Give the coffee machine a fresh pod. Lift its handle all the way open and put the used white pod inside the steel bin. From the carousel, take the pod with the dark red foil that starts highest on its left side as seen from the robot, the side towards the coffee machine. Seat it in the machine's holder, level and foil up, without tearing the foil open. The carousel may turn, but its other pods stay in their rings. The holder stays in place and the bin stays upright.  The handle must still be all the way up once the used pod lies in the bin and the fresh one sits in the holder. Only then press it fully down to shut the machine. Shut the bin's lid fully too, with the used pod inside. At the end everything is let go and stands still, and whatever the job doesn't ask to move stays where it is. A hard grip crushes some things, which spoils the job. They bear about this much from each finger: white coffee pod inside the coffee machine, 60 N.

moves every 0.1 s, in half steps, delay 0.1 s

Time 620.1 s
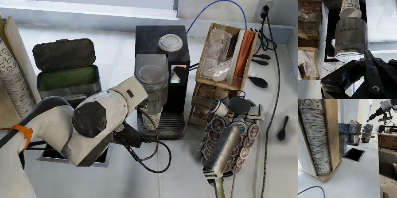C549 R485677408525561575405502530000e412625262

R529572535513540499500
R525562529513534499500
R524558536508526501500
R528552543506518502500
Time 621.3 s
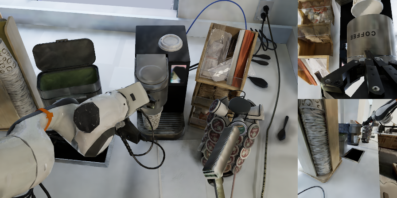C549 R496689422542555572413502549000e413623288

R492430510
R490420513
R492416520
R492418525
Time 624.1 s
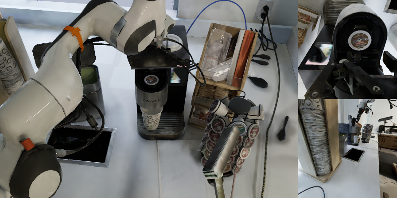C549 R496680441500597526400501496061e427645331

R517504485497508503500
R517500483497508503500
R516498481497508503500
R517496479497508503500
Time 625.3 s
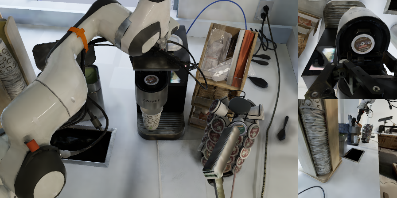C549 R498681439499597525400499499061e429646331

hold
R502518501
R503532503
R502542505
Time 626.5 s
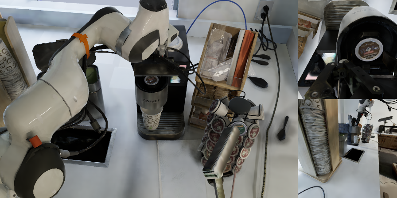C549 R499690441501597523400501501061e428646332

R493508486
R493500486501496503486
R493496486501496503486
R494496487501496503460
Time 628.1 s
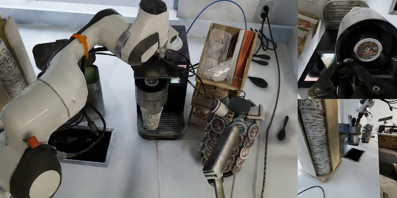C549 R499690440500597525400501499048e427644331

R498504495
R498504495
R498504495
R498504495
R498504495
R498504495
R498504495
R498504495
R498504495
R500496500
R500488504
R501476507
R503464510
R504450510
R505438515503500499490
R504428517506500496490
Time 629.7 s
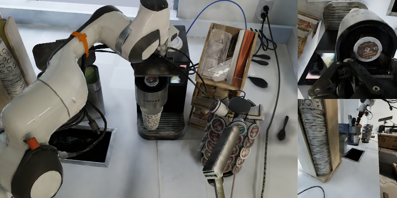C549 R499686439500597524400500499048e427645331

R503422519509502495490
R496424516509502495490
R489426511509502495490
R465440507505502498490
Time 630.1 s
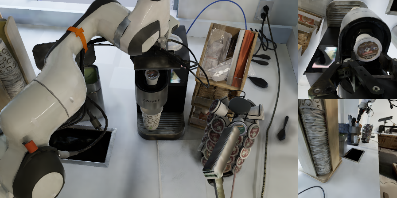C549 R499677438501597526400502498048e428644330

R443454503
R402468497497500501490
R371482489493500501490
R353492495493500501490
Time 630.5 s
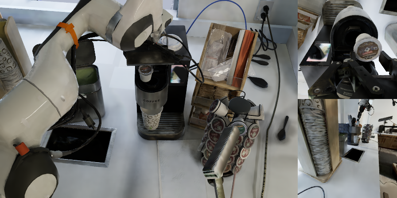C549 R489673437499597525400500495048e423640326

R348500502496500500490
R354510521499498497490
R363520536500498496490
R370526549500496496490
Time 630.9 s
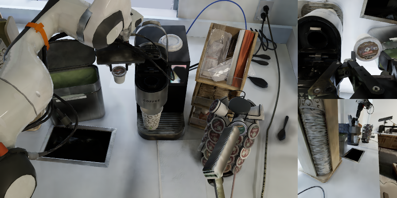C549 R468675437496598521400498491048e416634321

R375528560500496496490
R381528566500496494490
R383526572501498492490
R385526577503498493490
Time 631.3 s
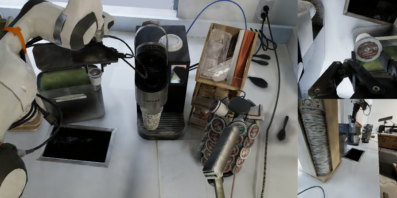C549 R444683444494598517401497484048e410633321

R386526581503498493490
R400524578503500493490
R414520575503500493490
R438510568503502493490
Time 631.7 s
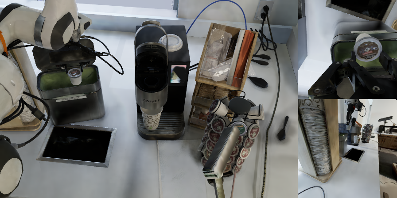C549 R426690450493599515402496479048e406634324

R458500563506504491490
R482488555506506491490
R498480549507508492490
R506476545507508492490
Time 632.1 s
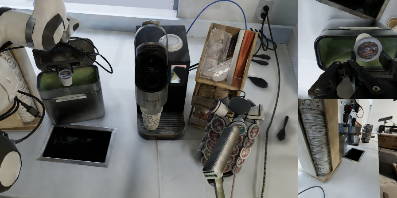C549 R419693453493599514403496476048e404636326

R507476542507508494490
R507476542507508494490
R508478540507508494490
R506476539507508494490
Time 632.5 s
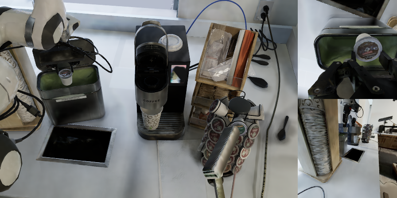C549 R420693453494599514403497477048e404636327

R504472534507506494490
R502466527508502497490
R501464518507500499490
R501470507
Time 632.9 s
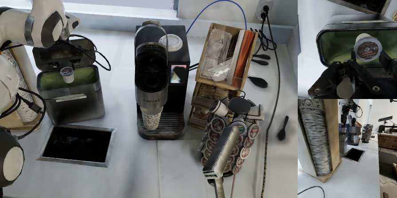C549 R420693458497599515402500480048e404639330

R501482498
R500494494
R497502492
R497504492
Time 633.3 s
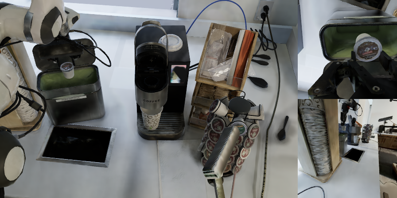C549 R421690459497598517402501480048e404639330

R496502494
R498502495
R500502496
R500502496
R500502496
R500502496
R500502496
R500500496
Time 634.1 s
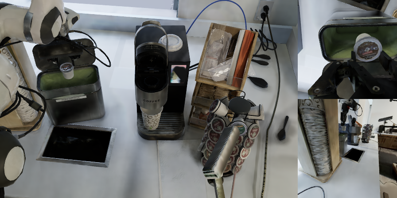C549 R420690458497599517402500480048e404639330

hold
hold
hold
hold
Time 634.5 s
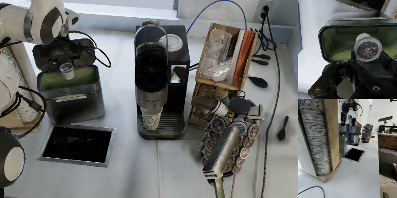C549 R420690458497599516402500480048e404639330

hold
hold
hold
hold
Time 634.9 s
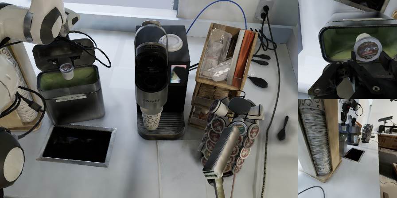C549 R420690458497599516402500480048e404638330

hold
R498530506496498499490
R498560510493498497490
R499586513490496498490
R501602520493496497490
R503608525495498496490
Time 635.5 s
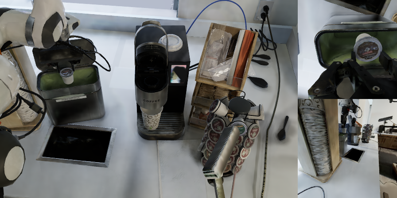C549 R419699457496599513402499480048e404639331

R504608523
R503604520
R501600518
R502592516
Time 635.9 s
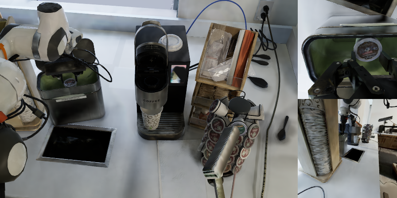C549 R419713460497599512402500480048e403642334

R501592518
R503590519
R503574519
R503566519
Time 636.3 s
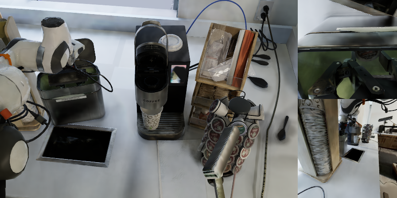C549 R419727461498599511402500480048e403644336

R504558517
R504552517
R502546516
R502536516
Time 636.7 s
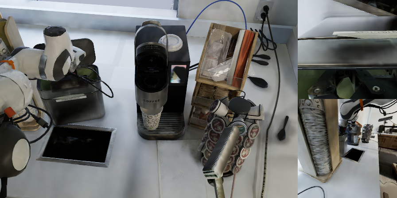C549 R419736462499599511402501479048e402646338

R502530516
R505526515
R505526515
R505528515
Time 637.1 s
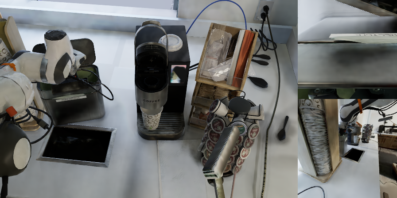C549 R419739462499599511402502479048e402647339

R503528514
R502528516
R503522514
R503516514
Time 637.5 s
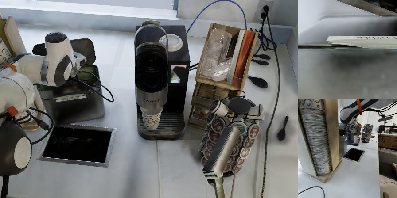C549 R418742462499599511402502479048e402648340

R504510512502498505515
R504508512502498505515
R504506512502500505515
R502506512500500504511
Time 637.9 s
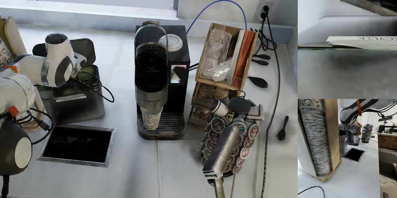C549 R419743463499599511402502479058e402648340

R500506511
R498504510
R497500512
R498498510
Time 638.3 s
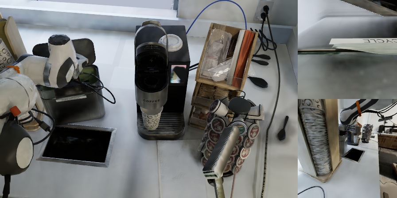C549 R419744463498599511402500479063e403649341

R500496506
hold
hold
R500500496
